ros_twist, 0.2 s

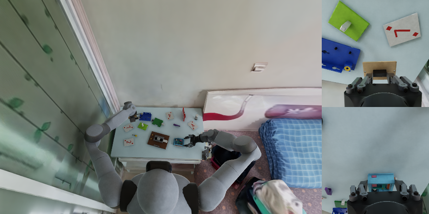R 474 -175 21, 9 70 -70, -99 13 0, 63. L 705 287 72, 39 13 -91, -30 95 1, 31. Camera -103 -24 1396, 56 3 -83, 3 -100 -2

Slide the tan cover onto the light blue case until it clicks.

right_twist: {linear: {x: 0.000, y: 0.000, z: 0.000}, angular: {x: 0.00, y: 0.00, z: 0.00}}
right_gripper: {position: 0.049}
left_twist: {linear: {x: -0.042, y: -0.116, z: 0.049}, angular: {x: -0.03, y: 0.02, z: -0.12}}
left_gripper: {position: 0.017}
